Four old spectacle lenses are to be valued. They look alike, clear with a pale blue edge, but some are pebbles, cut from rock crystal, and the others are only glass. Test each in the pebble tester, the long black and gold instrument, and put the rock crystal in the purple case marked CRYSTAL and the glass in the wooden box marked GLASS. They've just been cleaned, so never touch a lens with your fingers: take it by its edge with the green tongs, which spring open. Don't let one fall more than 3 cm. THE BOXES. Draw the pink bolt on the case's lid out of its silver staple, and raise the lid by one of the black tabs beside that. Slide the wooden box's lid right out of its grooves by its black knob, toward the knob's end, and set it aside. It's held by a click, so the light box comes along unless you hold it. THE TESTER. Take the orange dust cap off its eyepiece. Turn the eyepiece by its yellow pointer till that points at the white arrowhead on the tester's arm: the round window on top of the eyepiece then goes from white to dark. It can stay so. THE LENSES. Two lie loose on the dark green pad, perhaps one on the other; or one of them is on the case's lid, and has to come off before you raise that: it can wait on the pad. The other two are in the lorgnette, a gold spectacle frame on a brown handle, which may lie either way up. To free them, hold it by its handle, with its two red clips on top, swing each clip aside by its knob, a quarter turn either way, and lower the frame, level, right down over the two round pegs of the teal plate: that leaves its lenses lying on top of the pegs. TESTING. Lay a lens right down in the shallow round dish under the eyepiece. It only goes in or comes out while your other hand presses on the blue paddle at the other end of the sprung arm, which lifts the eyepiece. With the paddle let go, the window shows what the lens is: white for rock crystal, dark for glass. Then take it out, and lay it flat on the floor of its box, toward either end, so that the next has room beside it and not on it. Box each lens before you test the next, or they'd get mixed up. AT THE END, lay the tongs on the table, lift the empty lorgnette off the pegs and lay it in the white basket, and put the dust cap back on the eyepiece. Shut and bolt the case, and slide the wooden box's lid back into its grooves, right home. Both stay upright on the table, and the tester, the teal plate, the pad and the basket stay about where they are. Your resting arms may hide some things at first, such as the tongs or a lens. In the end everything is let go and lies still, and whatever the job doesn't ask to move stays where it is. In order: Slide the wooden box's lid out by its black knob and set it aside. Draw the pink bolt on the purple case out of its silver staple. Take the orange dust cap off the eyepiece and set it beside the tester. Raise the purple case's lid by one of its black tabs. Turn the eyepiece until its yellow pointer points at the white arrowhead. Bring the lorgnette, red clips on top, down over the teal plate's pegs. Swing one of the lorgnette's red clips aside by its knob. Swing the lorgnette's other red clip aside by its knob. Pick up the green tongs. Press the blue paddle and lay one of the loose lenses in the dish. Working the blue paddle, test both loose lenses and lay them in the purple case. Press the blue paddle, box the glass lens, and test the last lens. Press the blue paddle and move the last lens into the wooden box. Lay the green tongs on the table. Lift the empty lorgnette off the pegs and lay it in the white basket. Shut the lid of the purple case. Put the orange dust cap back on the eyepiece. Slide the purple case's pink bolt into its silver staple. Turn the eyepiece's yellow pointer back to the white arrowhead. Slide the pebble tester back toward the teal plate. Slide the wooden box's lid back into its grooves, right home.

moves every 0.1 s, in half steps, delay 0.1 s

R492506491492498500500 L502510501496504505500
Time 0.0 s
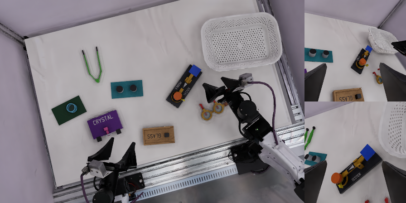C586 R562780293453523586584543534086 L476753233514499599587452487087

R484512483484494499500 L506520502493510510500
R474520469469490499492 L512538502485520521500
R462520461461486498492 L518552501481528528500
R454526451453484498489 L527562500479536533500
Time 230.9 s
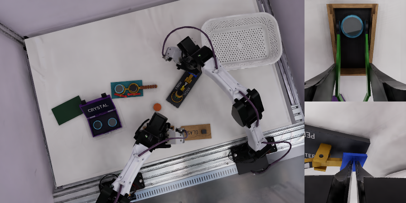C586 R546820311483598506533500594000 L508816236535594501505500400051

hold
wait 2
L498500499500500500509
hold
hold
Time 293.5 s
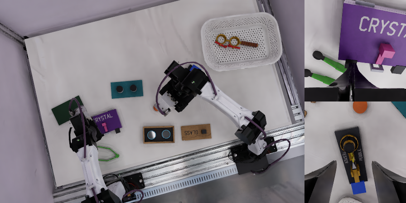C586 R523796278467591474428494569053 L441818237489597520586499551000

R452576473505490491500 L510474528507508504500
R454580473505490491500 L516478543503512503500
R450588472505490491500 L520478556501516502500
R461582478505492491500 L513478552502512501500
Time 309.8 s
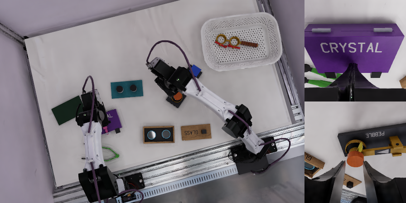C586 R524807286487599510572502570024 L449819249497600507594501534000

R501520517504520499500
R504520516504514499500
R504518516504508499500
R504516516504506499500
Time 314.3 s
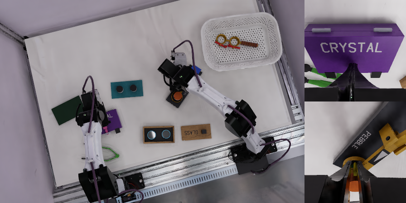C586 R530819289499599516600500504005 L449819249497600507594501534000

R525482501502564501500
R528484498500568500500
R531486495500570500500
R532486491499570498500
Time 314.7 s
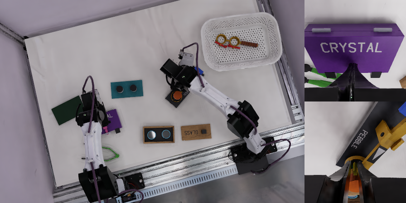C586 R531818289502598517598502480006 L449819249497600507594501534000

R533488487497570497500
R531490487497566497500
R530490484497560497500
R528490483495552496500
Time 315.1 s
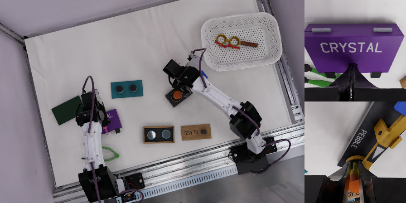C586 R533818289506598517590503456006 L449819249497600507594501534000

R526490485494542498500
R523492486494532498500
R521492486494524498500
R519492487494518498500
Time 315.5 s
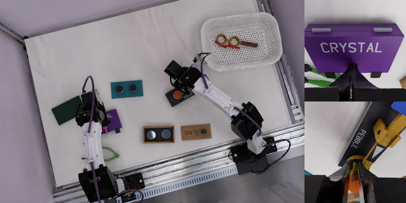C586 R534818289508598517582503443007 L449819249497600507594501534000

R519492487495516496500
R519492487493514496517
R517494486493512496517
R515496486493506496514
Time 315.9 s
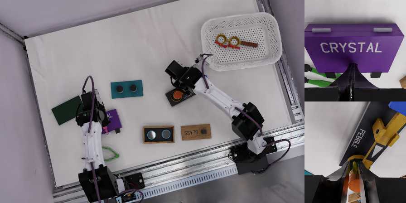C586 R536815289509598516578504437022 L449819249497600507594501534000

R506510487493498496500
R496522493494494498500
R494524494496494499500
R493522496496494499500
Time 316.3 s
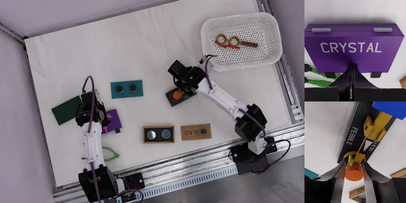C586 R537813288510598515576502435023 L449819249497600507594501534000

R492508500499494502500
R491494501503494505500
R491482503506494506500
R490472505508496509500
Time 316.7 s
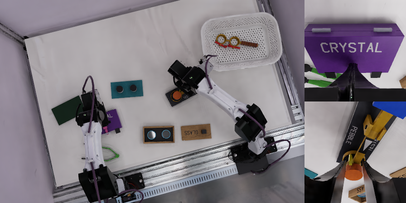C586 R537814287509599514577502436023 L449819249497600507594501534000

R490474505508496509500
R490474505508496509500
R490474505508496507500
R490474505508496507500
R490474505508498507500
R490474505508498507500
R490476505508498507500
R494484505505498506500
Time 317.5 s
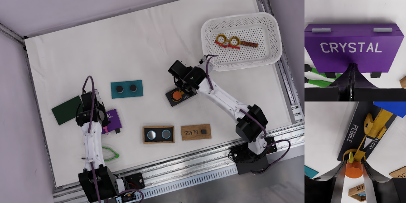C586 R537811287507599516577504436023 L449819249497600507594501534000

R497494503
R499504504
R498506501
R500506500
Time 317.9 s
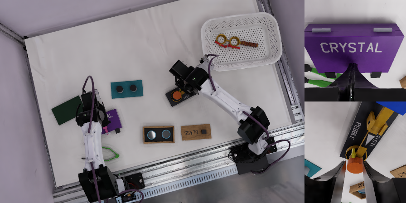C586 R536810288506598517578506437023 L449819249497600507594501534000

R500506500
R500506500
R500506500
R500506500
R500506500
R500506500
R500506500
R500506500
R500506500
R500506500
R500506500
R501504498
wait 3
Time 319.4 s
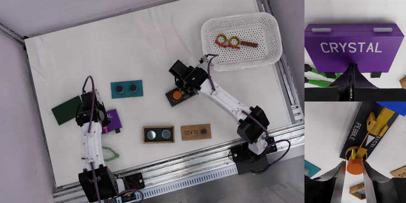C586 R536810288506598517578506437023 L449819249497600507594501534000

R498508501499496498500
R498514501499490496500
R495514503499490496500
R494512505499490498500
R493508508501490498500
R491506510501488498500
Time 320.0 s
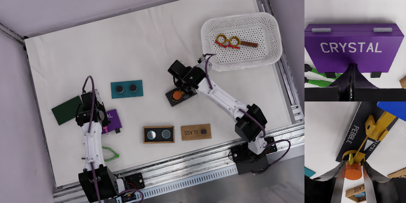C586 R537814287509599514581502441023 L449819249497600507594501534000

R489502509501490498500
R489502507501490498500
R491502503501490498500
R493500502500492500500
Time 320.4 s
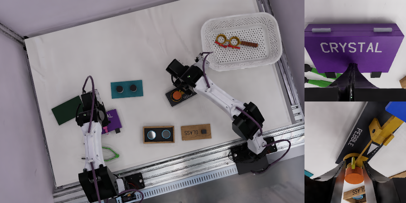C586 R536816288509599514583500445023 L449819249497600507594501534000

R493496502
R493494502
R493492504
R493492504
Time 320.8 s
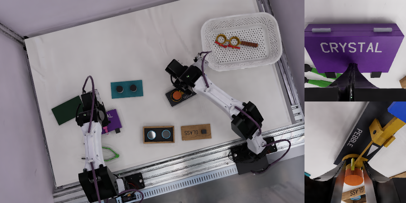C586 R536817288509599514584499446023 L449819249497600507594501534000

R493492502
R495492503
R498496499
hold
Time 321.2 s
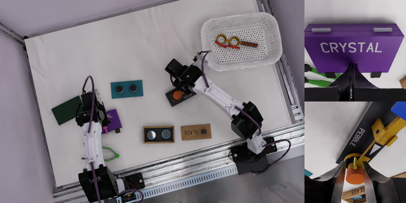C586 R535816289508599515584501446023 L449819249497600507594501534000

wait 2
R502498499
R504498499
R504498499501500498482
R502498499501500498482
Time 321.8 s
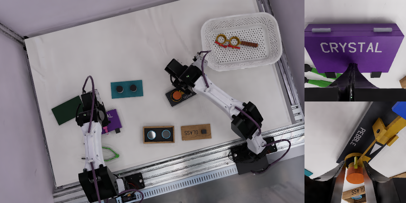C586 R535816289508599515585501447020 L449819249497600507594501534000

R502498499501500498488
R502498499
R502498499
hold
R506498500501508498506
R511498499501516498500
R514498496501528498500
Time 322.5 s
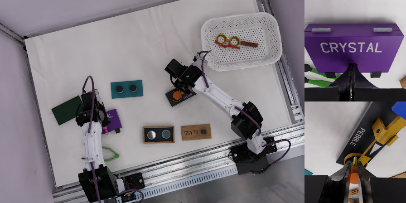C586 R535816288508599515584501446005 L449819249497600507594501534000

R517498493500540500500
R518498489500550500500
R517498484500556500500
R517498484500558500500
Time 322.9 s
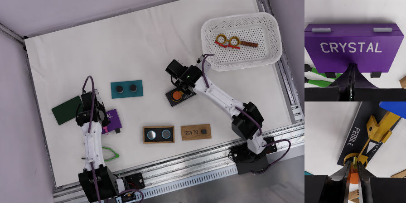C586 R536816287512599512574500433005 L449819249497600507594501534000

R515498484500560500500
R513498483501554502500
R513498485501550502500
R510498488501542502500
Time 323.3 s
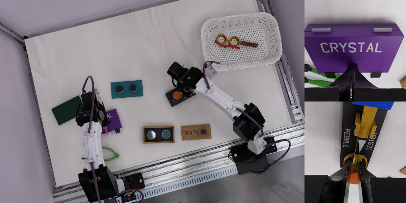C586 R538816286515598510559499419005 L449819249497600507594501534000

R507498490499534502500
R506498494499524502500
R506498495501518502500
R503498497501514504500
